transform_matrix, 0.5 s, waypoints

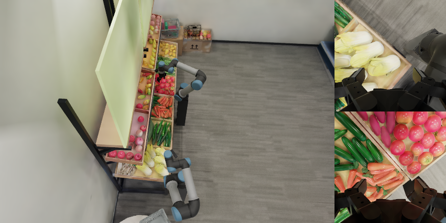R 303 -603 615, 0 -1 -100, -66 -75 1, 85. L 153 479 588, -5 -15 -99, -65 75 -8, 85. Camera 146 1296 2679, 2 -56 -83, -100 -5 1
right matrix: 0.752 -0.659 0.003 0.303 -0.659 -0.752 -0.010 -0.603 0.009 0.006 -1.000 0.615; gripper: 0.085
left matrix: -0.756 -0.653 -0.048 0.153 -0.640 0.753 -0.153 0.479 0.136 -0.084 -0.987 0.588; gripper: 0.085

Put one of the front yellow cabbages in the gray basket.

right matrix: 0.752 -0.659 0.002 0.303 -0.659 -0.752 -0.010 -0.603 0.008 0.006 -1.000 0.615
left matrix: -0.770 -0.636 -0.054 0.151 -0.623 0.768 -0.148 0.480 0.135 -0.080 -0.988 0.585
